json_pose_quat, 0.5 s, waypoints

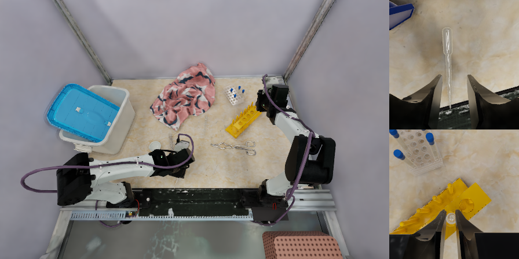R 441 -327 135, 83 6 -56, 7 -100 0, 11. L 123 73 39, 36 -18 -91, -29 -95 7, 31. Camera -107 -23 859, 48 3 -87, 0 -100 -3
{"right": {"position": [0.441, -0.327, 0.135], "rotation": [0.018, -0.882, -0.030, -0.470], "gripper": 0.011}, "left": {"position": [0.123, 0.073, 0.039], "rotation": [0.066, 0.969, -0.138, 0.196], "gripper": 0.031}}

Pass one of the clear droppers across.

{"right": {"position": [0.429, -0.327, 0.151], "rotation": [0.019, -0.882, -0.034, -0.469], "gripper": 0.026}, "left": {"position": [0.119, 0.081, 0.014], "rotation": [0.021, 0.974, -0.146, 0.171], "gripper": 0.032}}
